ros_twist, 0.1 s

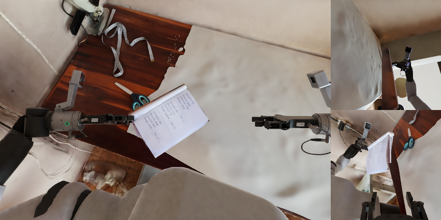R 347 -144 232, -20 93 -30, 54 -15 -83, 56. L 236 227 217, 38 -92 -14, -14 -20 97, 26. Camera 106 68 756, 34 11 -94, 32 -95 0

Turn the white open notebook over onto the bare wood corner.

right_twist: {linear: {x: -0.086, y: -0.001, z: 0.025}, angular: {x: 0.50, y: 0.35, z: -0.22}}
right_gripper: {position: 0.056}
left_twist: {linear: {x: 0.045, y: -0.128, z: 0.048}, angular: {x: -0.10, y: -0.13, z: -0.40}}
left_gripper: {position: 0.000}
